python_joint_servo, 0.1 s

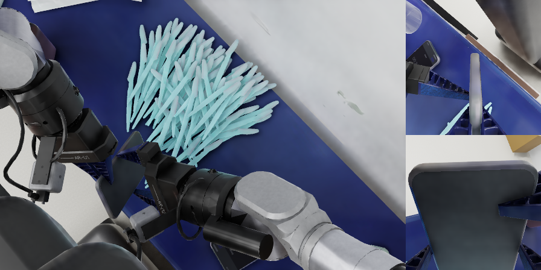R joints -98 -29 115 -102 -9 -17 -86, 164 151 137, -45 69 -56, 29 71 64, 81. L joints -34 107 -66 -142 -59 -31 37, 132 163 181, -17 -64 -75, -64 64 -41, 9. Camera 199 -1 1021, 12 13 -98, 73 -68 0
right.servo_j([-1.703, -0.507, 2.013, -1.777, -0.155, -0.292, -1.506])
right.gripper.move(0.081)
left.servo_j([-0.589, 1.870, -1.146, -2.480, -1.034, -0.543, 0.641])
left.gripper.move(0.009)

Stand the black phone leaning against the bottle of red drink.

right.gripper.move(0.066)
left.servo_j([-0.589, 1.870, -1.146, -2.480, -1.034, -0.543, 0.640])
left.gripper.move(0.000)
